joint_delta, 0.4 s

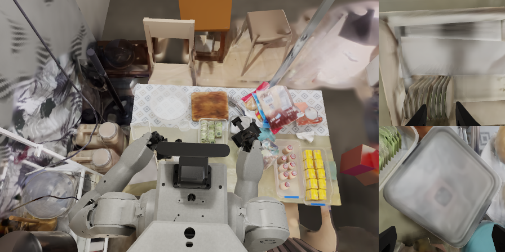R joints 16 1 -6 127 74 -45 73, 444 -255 145, 55 0 -83, 51 -79 34, 89. L joints -5 37 -26 -120 -43 52 89, 329 129 68, -9 -29 -95, -96 -22 16, 27. Camera -33 -4 1369, 38 2 -93, 4 -100 -1

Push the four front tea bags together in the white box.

R500501503500502498499500 L487500499492500500494501
